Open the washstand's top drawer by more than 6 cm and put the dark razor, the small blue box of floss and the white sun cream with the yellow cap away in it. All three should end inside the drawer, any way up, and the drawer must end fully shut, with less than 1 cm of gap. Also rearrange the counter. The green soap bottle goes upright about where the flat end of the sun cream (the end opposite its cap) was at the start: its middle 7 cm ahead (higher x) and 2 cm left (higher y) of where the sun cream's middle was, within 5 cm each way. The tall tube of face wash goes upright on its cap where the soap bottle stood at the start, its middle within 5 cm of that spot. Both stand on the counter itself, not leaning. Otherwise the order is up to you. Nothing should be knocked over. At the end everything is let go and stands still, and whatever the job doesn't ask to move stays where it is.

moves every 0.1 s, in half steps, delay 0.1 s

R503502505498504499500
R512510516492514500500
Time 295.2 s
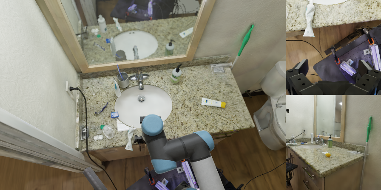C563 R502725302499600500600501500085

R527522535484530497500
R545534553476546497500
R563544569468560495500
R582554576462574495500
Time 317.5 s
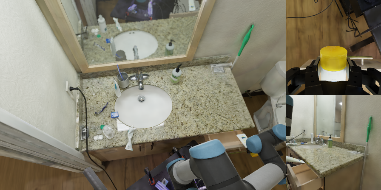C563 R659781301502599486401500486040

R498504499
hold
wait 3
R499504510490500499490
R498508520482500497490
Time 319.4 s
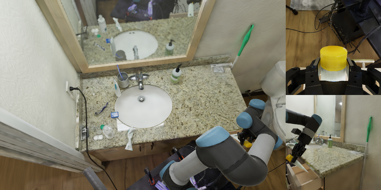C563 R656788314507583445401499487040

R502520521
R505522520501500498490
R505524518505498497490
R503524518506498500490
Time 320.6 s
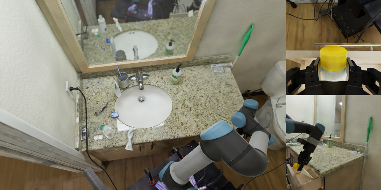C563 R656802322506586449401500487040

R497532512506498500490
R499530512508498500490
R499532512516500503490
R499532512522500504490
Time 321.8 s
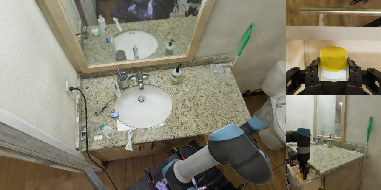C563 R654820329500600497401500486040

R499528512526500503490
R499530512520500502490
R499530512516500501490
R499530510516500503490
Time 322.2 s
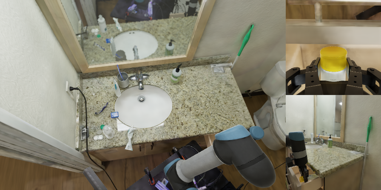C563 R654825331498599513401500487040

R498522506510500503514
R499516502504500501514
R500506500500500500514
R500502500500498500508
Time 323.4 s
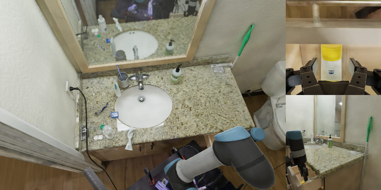C563 R653822330497599515401499487054

R508458500496500499500
R510468501
R510468503497500495508
R510464503499500498508
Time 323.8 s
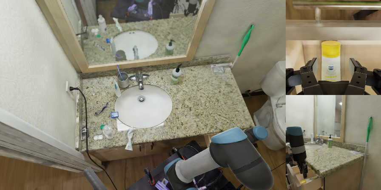C563 R653817330497599513401498487055

R510456503497500497507
R508456502
R510464503
R510464503499498498511
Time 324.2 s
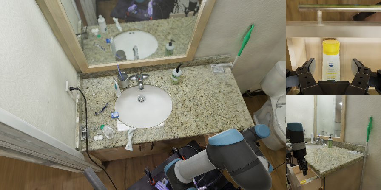C563 R653811329497599511401498487062

R510462503497498497511
R510456501497498497509
R510456503
R510456503499500496500
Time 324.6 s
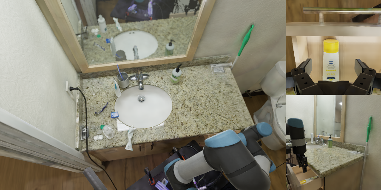C563 R653806329497600510401498487073

R510462503
R508462502497500497512
R508462502497500497512
R508456502497500497510
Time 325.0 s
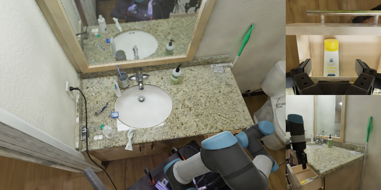C563 R653801328498600508401499487080

R510456503
R510456503499498498500
R508460502
R507472504
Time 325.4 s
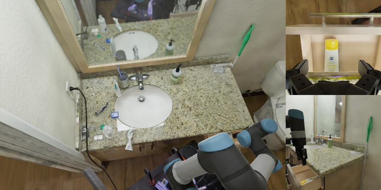C563 R654795327498600506401499487085

R507482506
R508488507
R507490504
R507490504
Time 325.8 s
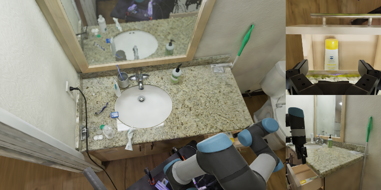C563 R654793328498600506401499487085

R503494503
R503496503
hold
hold
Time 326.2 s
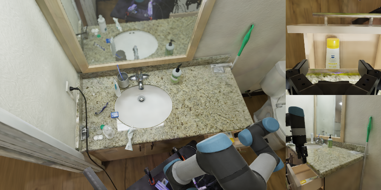C563 R655793328499600506401500487085

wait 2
R499500502498498499500
R499500512501492498500
R497500526502484494500
R496502543505474491500
R494504557508464488500
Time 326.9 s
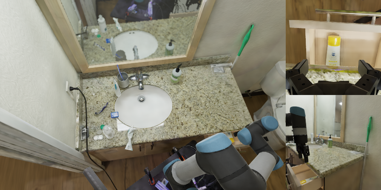C563 R654792331501600507402502480085

R490504570508456486500
R484502583509448482500
R475502593510442480500
R470500602511436476500
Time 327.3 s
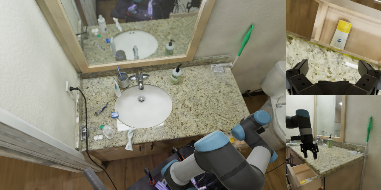C563 R652792344508599514412514454085

R460500609512430474500
R451498617513426470500
R441494622512422468500
R430492623512420466500
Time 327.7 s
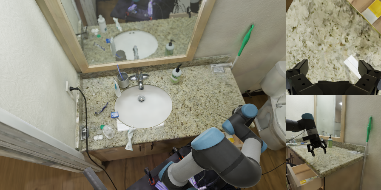C563 R645791364516595527445531423085

R418488624511420462500
R408486621514418460500
R397484618512418458500
R388484611513418456500
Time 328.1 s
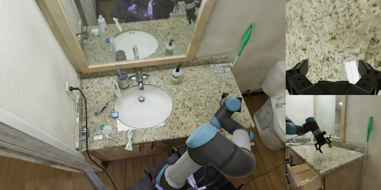C563 R630788387521587544499545411085

R379482606514422454500
R375480599516424453500
R370478589514428452500
R367478578516430453500
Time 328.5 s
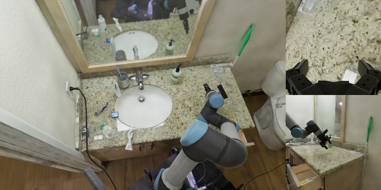C563 R608784406519576562554545428085

R368478567516436453500
R371480556517440455500
R374480546517446457500
R381482536516450461500
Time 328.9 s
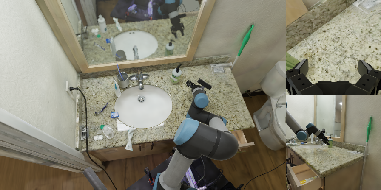C563 R585779418512564576588529462085

R392482529515456463500
R404486522514462467500
R416488515512470472500
R432492511511476478500
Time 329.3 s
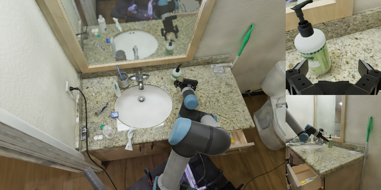C563 R565775423504554584599509489085

R450494506507482483500
R470500504505488491500
R487502500501496496500
R496504501
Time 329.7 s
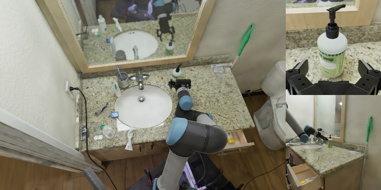C563 R557773424500550587600500500085

R500504500
hold
R500504500
R500504500
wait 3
R501512523
R501538573
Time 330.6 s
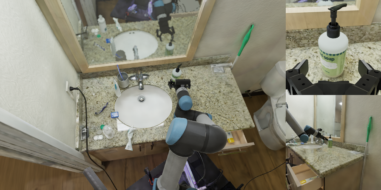C563 R557774424500550586600500500085

R499564616
R498564608
R498536556
R498512514
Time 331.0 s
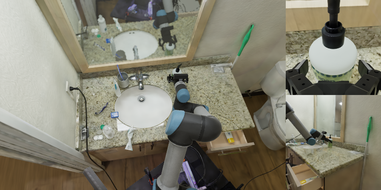C563 R557783441500550587600500500085

hold
hold
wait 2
R500500500500500500460
R500500500500500500460
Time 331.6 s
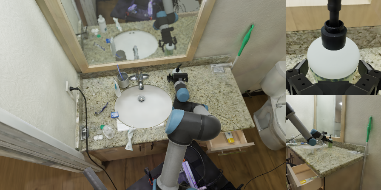C563 R557784442500550587600500500083

R500500500500500500460
R500500500500500500460
R500500500500500500460
R500500500500500500460
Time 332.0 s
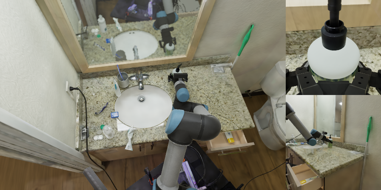C563 R557784442500550587600500500063

R500500500500500500460
hold
R500488500
R500478500
R500468500
R500466500
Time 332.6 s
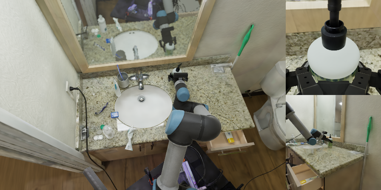C563 R557782442500550586600500500063

R500462500
R500462500
R500472500
R500482500
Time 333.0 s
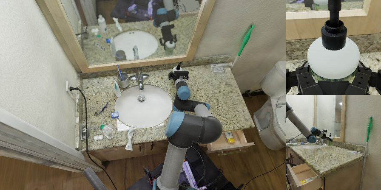C563 R557777442500551586600500500063

R500490500
R500492500
R500492500
R500492500
R500494500
hold
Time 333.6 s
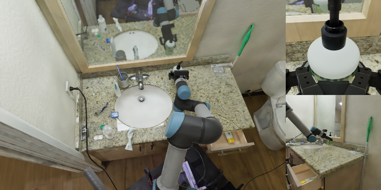C563 R557775442500550586600500500063

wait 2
R527500485500502500490
R597502447500512500490
R678504390500526500490
R725506339500536500490
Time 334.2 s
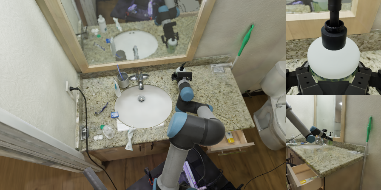C563 R566775436504550586600500495063

R720506312500538500490
R676504320500532500490
R611504370500522500490
R548504437500510500490
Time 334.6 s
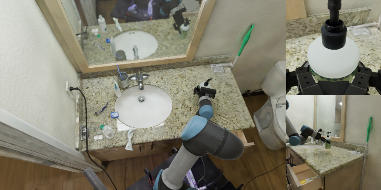C563 R602775406523550584597500474063

R511504483
R501504498
R501504498
R501506498
R501506498
R501504498
R501504498
R501504498
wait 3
R500514500
R500526500
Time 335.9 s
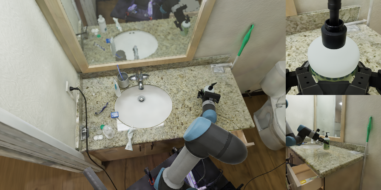C563 R606776401525550583596500471063

R500522500
R500522500
R500524500
R500522500
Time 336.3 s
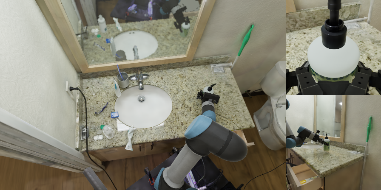C563 R606780401525550583596500471063

R500512500
R500508500
R500508500500500500522
R500508500500500500522
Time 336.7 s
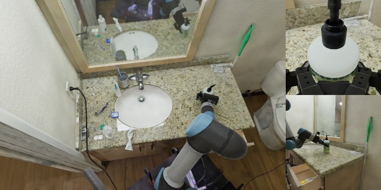C563 R606783401525550583596500471063

R500504500500500500522
R500502500500500500515
hold
hold
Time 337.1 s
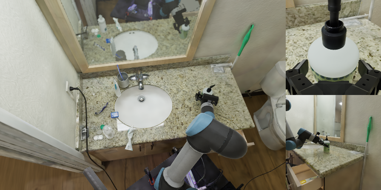C563 R606783401525550583596500471085

R497494491
R495486482
R492480477
R494478477
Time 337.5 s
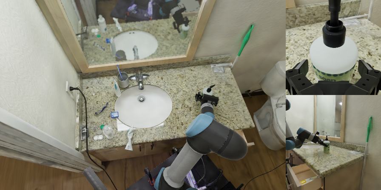C563 R606782399525550583596500471085

R492478477
R495476476
R492476477
R494478477
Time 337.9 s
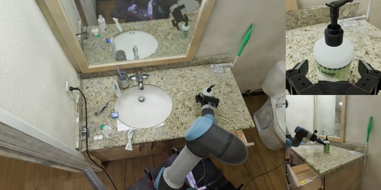C563 R604778395525550583596500471085

R492478477
R493478475
R492476477
R494476477
